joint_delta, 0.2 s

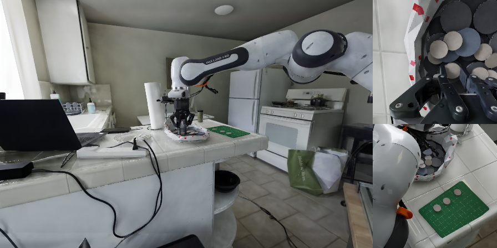R joints -3 50 25 -58 -20 104 -141, 755 144 34, 0 0 -100, -36 -93 0, 29. Camera 230 694 237, 65 -73 -21, -75 -67 -2

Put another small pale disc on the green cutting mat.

R501484504520507466497490
